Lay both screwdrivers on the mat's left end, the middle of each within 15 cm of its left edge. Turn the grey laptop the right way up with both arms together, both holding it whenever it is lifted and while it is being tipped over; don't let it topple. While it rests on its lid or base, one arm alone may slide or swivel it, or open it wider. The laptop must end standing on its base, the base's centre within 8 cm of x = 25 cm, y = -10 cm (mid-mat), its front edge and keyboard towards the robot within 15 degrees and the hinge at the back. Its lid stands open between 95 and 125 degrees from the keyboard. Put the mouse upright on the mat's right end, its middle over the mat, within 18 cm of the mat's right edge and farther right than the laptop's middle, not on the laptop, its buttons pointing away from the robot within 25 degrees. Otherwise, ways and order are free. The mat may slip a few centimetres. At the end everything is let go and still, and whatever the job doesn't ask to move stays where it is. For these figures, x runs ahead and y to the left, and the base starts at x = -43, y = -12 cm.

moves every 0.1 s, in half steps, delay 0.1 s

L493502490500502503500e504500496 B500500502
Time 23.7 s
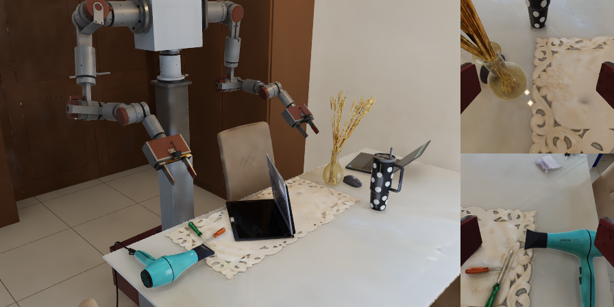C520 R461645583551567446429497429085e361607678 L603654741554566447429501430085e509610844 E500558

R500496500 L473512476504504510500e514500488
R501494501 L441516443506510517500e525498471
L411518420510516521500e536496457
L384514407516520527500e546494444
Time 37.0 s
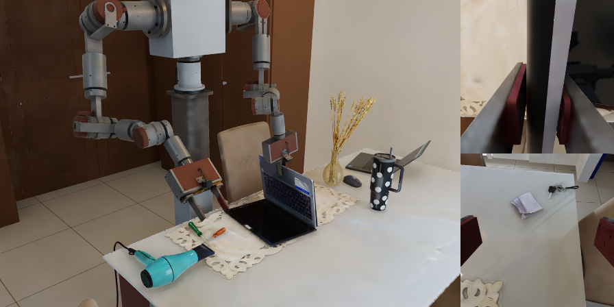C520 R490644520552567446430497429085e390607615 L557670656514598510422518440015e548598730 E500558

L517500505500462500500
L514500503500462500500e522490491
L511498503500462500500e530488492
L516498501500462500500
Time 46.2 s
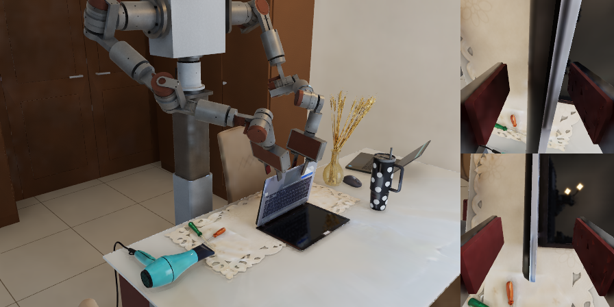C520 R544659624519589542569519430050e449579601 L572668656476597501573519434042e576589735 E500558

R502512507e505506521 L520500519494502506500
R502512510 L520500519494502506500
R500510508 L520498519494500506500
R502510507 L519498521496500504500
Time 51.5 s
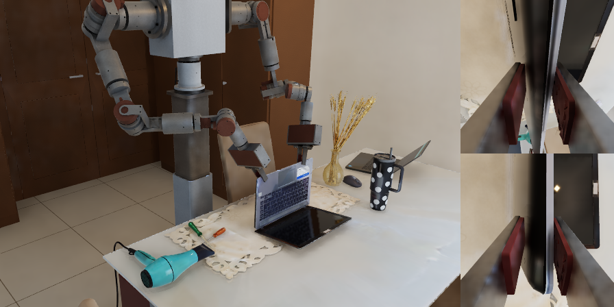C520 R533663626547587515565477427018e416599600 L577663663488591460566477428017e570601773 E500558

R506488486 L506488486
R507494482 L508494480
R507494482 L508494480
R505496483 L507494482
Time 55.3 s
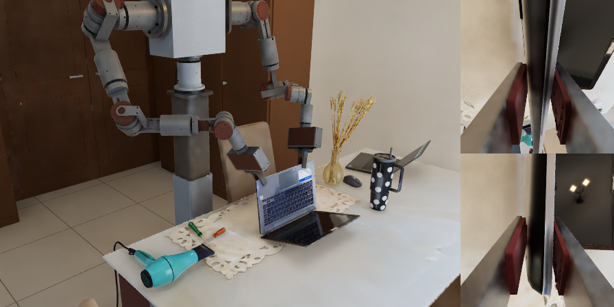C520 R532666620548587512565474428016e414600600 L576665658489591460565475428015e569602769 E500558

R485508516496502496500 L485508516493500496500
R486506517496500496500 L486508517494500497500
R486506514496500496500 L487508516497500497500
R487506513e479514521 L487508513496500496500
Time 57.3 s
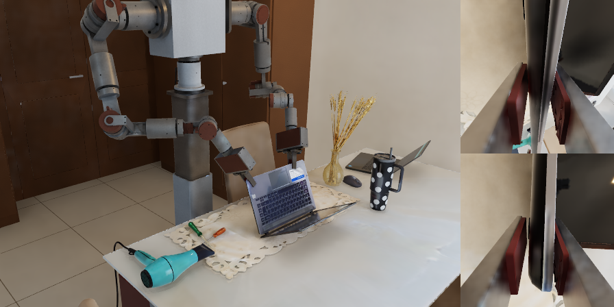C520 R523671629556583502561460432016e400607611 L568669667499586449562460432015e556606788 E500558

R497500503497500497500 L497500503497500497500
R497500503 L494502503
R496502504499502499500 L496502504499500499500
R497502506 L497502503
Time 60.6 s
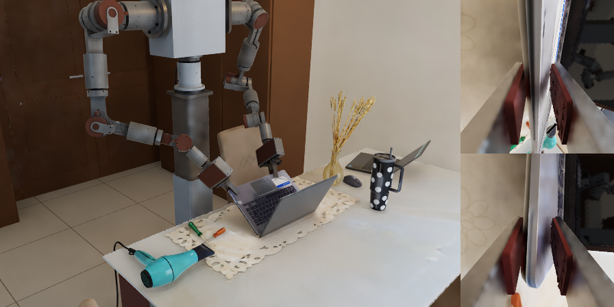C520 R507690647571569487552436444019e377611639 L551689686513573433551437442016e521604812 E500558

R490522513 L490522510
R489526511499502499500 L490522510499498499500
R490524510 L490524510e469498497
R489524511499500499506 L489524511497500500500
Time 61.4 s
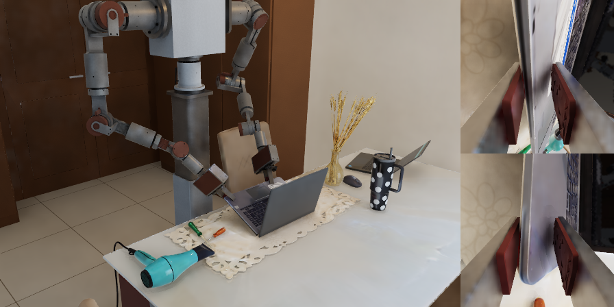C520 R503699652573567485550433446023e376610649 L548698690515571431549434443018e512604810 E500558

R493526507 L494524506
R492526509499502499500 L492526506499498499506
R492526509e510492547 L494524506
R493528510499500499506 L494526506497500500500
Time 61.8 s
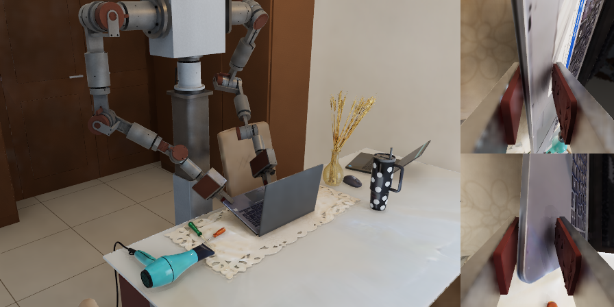C520 R501705654574566484550432447025e377609656 L546704692516570430549433444019e507604808 E500558

R493526510 L494526506
R494524509499500499500 L493524507499498499500
R497516506 L496514504
R499516507499500499500 L497516503497500500500
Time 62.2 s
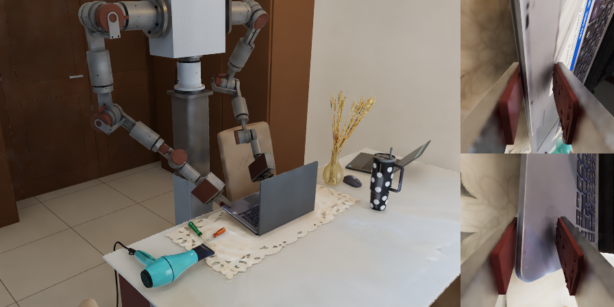C520 R500710655574565483549430448026e382607666 L545709693517569429548432445020e504604804 E500558

R496524504e562466583 L497522503
R496520504 L497520503499498499500
R497514509501502499500 L499514501
R499512504 L497512500
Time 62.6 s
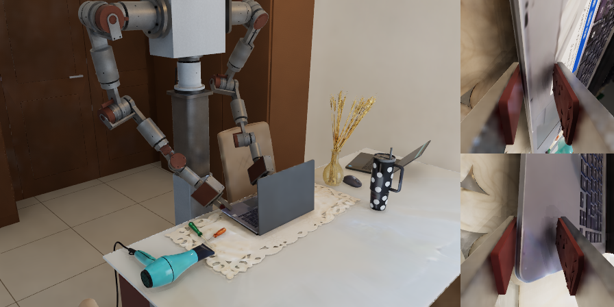C520 R500714656575564483548429449026e391602678 L544713694518568428547430446020e503604801 E500558

R500502500500502500514e494506489 L501500499499500501517
R503492497500502500511e477510486 L504490496499500501517
R492496506 L496494507499500499506
R482500519 L483498517
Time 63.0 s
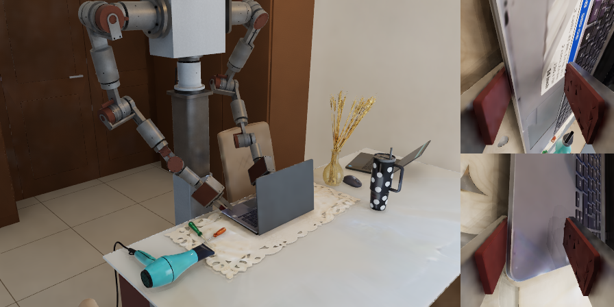C520 R500714656575563482547429448037e391602678 L545713694518567428548430447037e502604800 E500558

R480500523 L480500520
R483502520 L483500517
R489490511500500500515 L492488511
R493478507500500500515e458504495 L494476506
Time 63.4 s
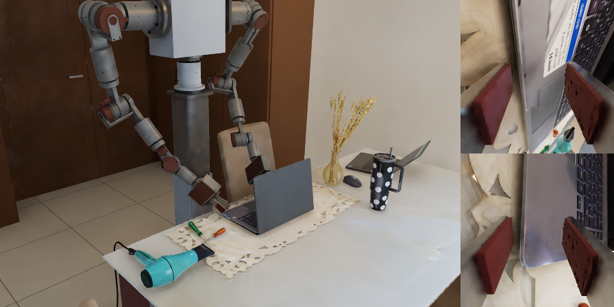C520 R497713660575563482547429447041e388601680 L541712697518566427548429448037e499603803 E500558

R496472507e452508486 L493474504
R493474504 L494474506
R494474506 L497474506
R494476506 L496476507
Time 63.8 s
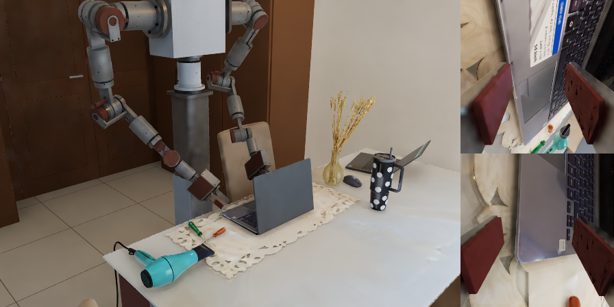C520 R495708661575564482547429448051e380602679 L541706698519566427548429448037e498601807 E500558

R496474504 L494474506
R494476503 L494476506
R496488501 L496488504
hold
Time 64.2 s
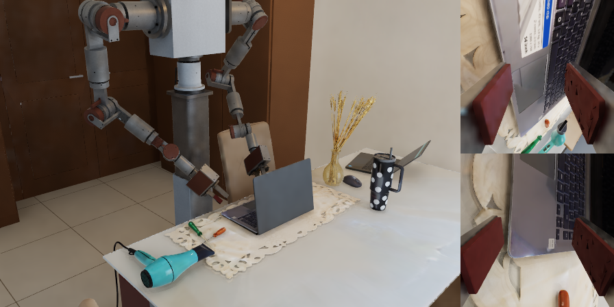C520 R494703662575564482548429448051e374603676 L540701699519566427548429448037e497599811 E500558

hold
hold
L506498497e506502500
L518492487503498500500e510506496
L534482474506494500500e513510487
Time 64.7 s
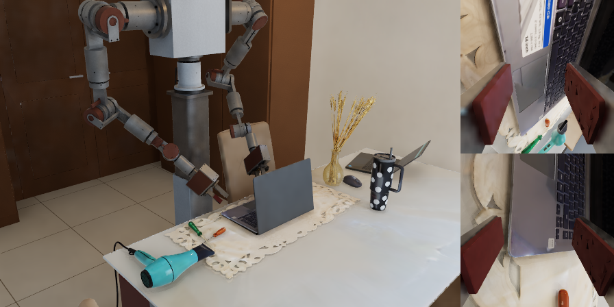C520 R494703662575564482548429448051e373603676 L540701699519567428548430448037e497599812 E500558

L548472463507492499500e518514481
L553462454507492499500e524516476
L556454451508492500500e527518473
L553446451510492501500e529518470
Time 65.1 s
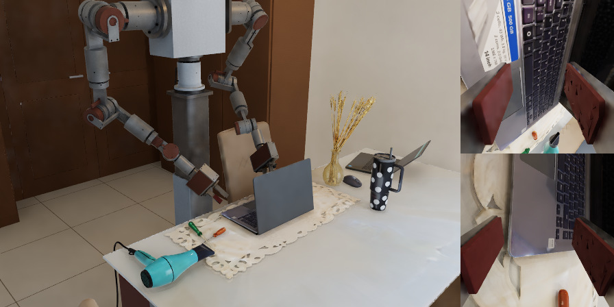C520 R494703662575564482548429448051e373603676 L550694691523571433551433447037e501602808 E500558

L546440453509494503500e531518469
L538438459509494506500e531518469
L529438464509496506500e531516469
L521440470509498506500e531514471
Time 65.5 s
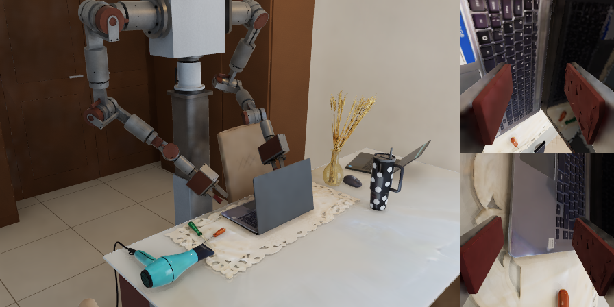C520 R494703662575564482548429448051e373603676 L560682682524576440556438445037e508606801 E500558

L511444477507498507500e528512474
L505452483506500506500e521508479
L503466489504500504500e517506483
L503480494e510504490
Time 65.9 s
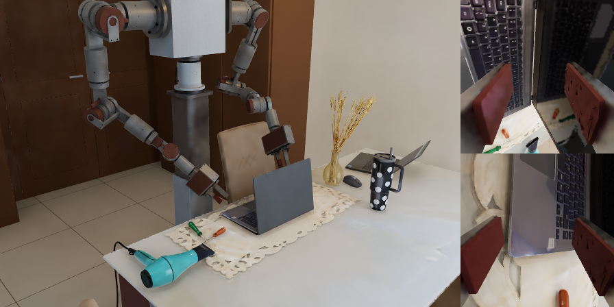C520 R494703662575564482548429448051e373603676 L562671677521580444559444442037e513608796 E500558

L501492499e503502497
hold
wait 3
L497494492501500501500e498502487
L488480475506502506500e490506456
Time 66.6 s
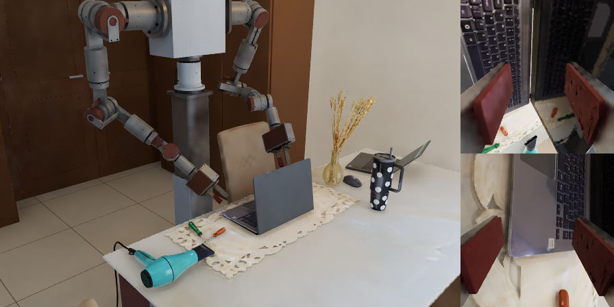C520 R494703662575564482548429448051e373603676 L562669677520581445560445441037e514609793 E500558

L474462458509504511500e479508424
L460444447510508515500e472504403
L453436445509510517500e470500396
L456438451504510516500e475494411
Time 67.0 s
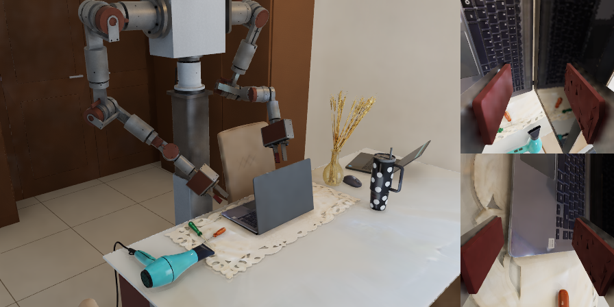C520 R494703662575564482548429448051e373603676 L555660669510586450561455435037e510609780 E500558

L470458471502508510500e485494444
L487482487e494498477
L497498497
hold
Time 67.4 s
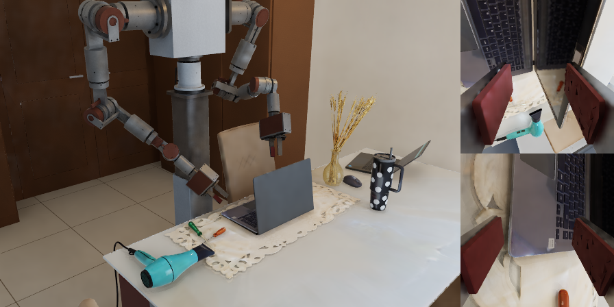C520 R494703662575564482548429448051e373603676 L550653663503587451560459432037e507609768 E500558

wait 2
R499500499501502501500e499502496
R497502492504506501500e499502496
R493504482510514501500e500500497
R488506475516522501500e499502496
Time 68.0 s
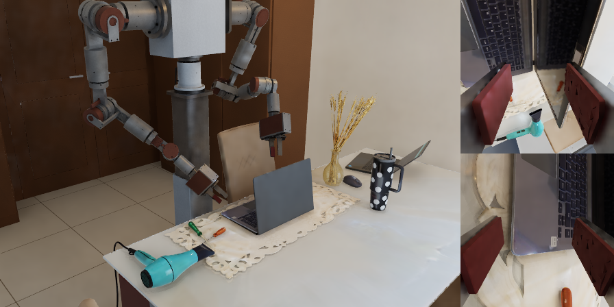C520 R493703662574565481546431444051e373603675 L550653663503587451560459432037e507609768 E500558

R484508468517528503500e497502494
R480508461521532504500e499502493
R477508458524538504500e499502493
R474510455527544501500e499502493
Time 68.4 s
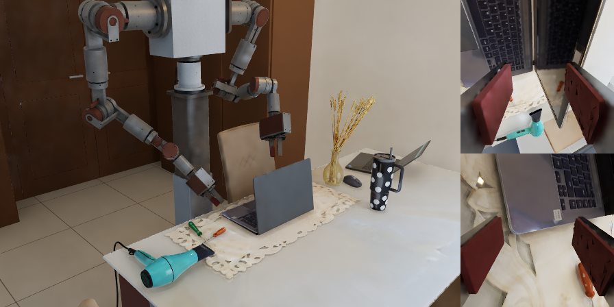C520 R489705654567570475532443425051e372603674 L550653663503587451560459432037e507609768 E500558

R471508455527546501500e497504492
R467508454528550502500e497504489
R463508455527552501500e498504490
R461506459527554498500e497502492
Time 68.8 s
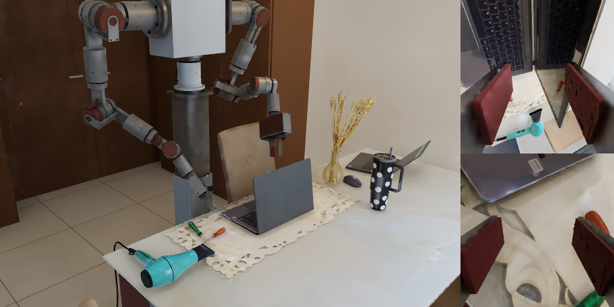C520 R483707645556577468501461408051e371604673 L550653663503587451560459432037e507609768 E500558

R460504461527556498500e496502490
R459504465527556498500e497504489
R459502471524554498500e496502490
R459500474521552498500e497502492
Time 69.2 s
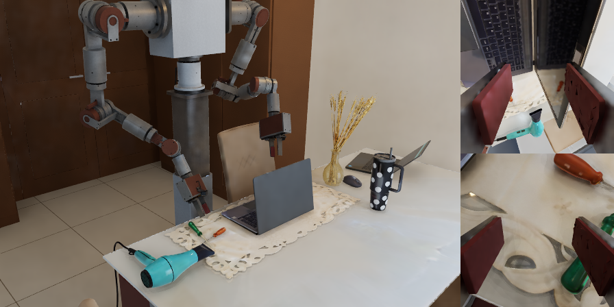C520 R474708636542583463460481410051e371604671 L550653663503587451560459432037e507609768 E500558

R460500478521550498500e497502492
R463500483518548498500e497502492
R466498486516544498500e497502492
R470496490513538498500e496502493
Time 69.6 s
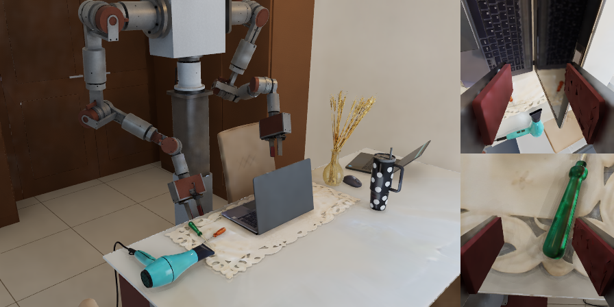C520 R466708631529588463429494430051e370605669 L550653663503587451560459432037e507609768 E500558

R474496495511534497500e497502494
R479498496508526497500e497500494
R484498496506518500500e499502496
R491498497503510500500e500502497
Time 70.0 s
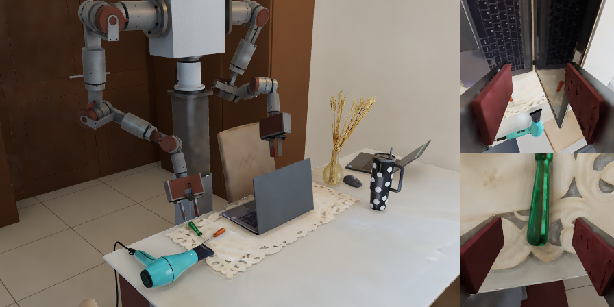C520 R461707630522590463415500448051e370605668 L550653663503587451560459432037e507609768 E500558

Re499500499
hold
hold
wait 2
L508498491504500504522
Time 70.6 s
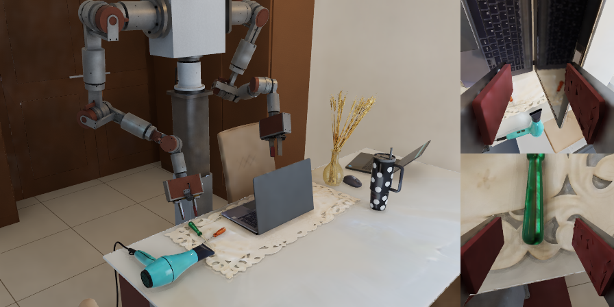C520 R460707629521591463413500451051e370605668 L550653663503587451560459432037e508609768 E500558

L517498483509500506522
L520496480509500506507e578508475
L518494479507500507500e592508481
L524496481509502506500
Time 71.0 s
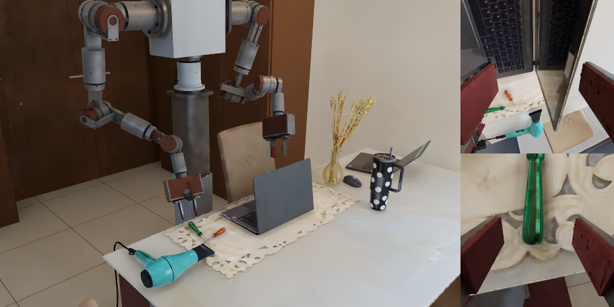C520 R460707629521591463413500451051e370605668 L553653660499590456562466430059e517610763 E500558

L522496480509500508500
L515496484506500506500e566498484
R503512497500502500494 L510500487506500506500e573498494
R506522497500502500494 L515504487509502506500
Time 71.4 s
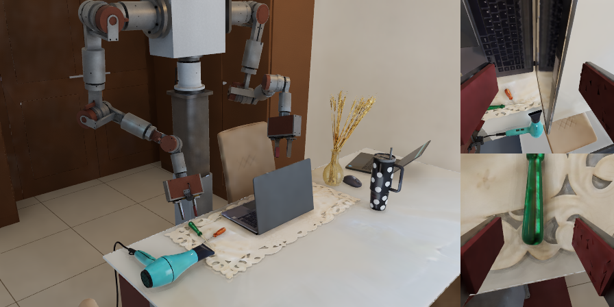C520 R460708629521591463413500451049e370605668 L556652656494592461564473428059e530609757 E500558

R507526496500502500495 L514502486509500506500
R510526493 L513502484507500507500e552490478
R508524494500502500500 L513504484507500507500e561488481
R508524494 L515504487509500506500
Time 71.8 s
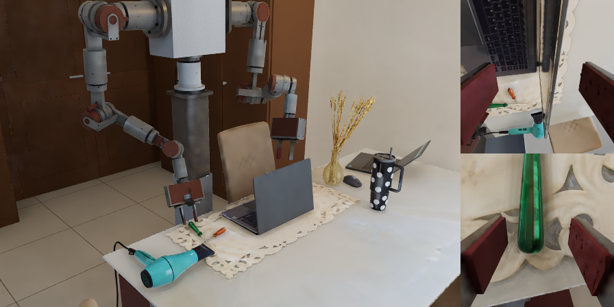C520 R461713628520591463412500453045e373606666 L558653653489594467564481426059e539607752 E500558

R506520494 L510504490507500504500
R504510496 L503512491503500503494e530494495
R501504499 L499522493500500500494e528496508
L499526493500500500491
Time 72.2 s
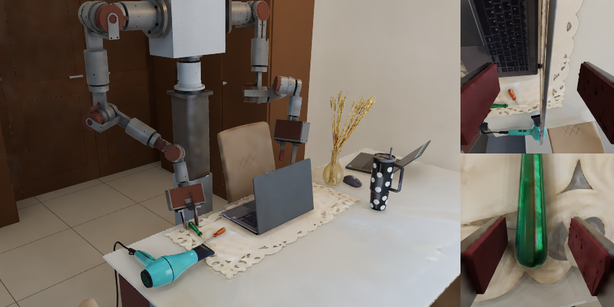C520 R462717627519591463412500453044e376607665 L559655651486594470565486425055e546605749 E500558

R500502500 L497526492500500500492
R500504500 L497526492
L497526494e518498504
R500504500 L496526493e523496503
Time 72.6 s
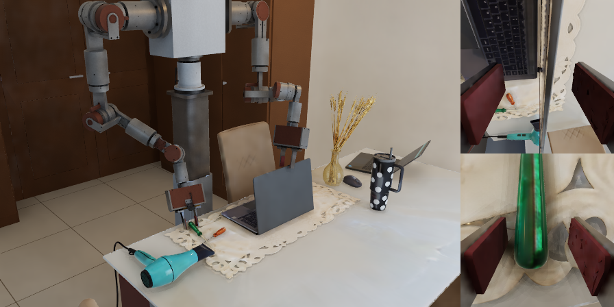C520 R462717627519591463412500453044e376607665 L559661649486594470565486425048e548605750 E500558

R500502500500502500494 L499514496500500500494
R501500499500502500494 L501502499500500500494
R500500500500500500488 L500500500500500500488
R500500500500500500488 L500500500500500500488
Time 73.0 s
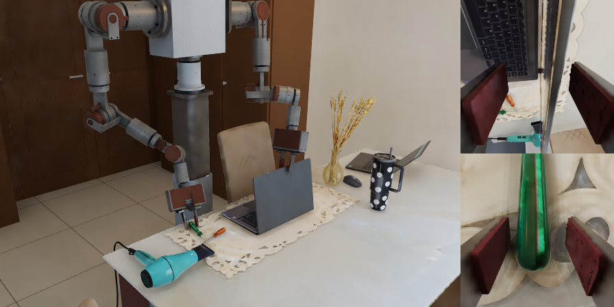C520 R462717627519591463411500454037e377607665 L558664649486594470565486425041e550605750 E500558

R500502500500500500488 L500500500500500500488
R500502500500500500488 L500500500500500500488
R500500500500500500488 L500500500500500500488
R500500500500500500488 L500500500500500500488
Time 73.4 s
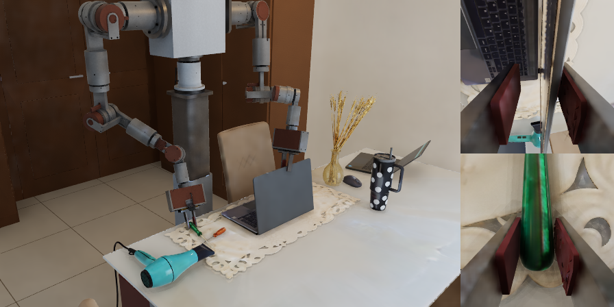C520 R462717627520591463411501454023e377607665 L559664649486594470565486425023e550605750 E500558

R500500500500500500494 L500500500500500500489
R500500500500500500494 L500500500500500500491
R500500500500500500494 L500500500500500500493
R500500500500500500504 L500500500500500500495
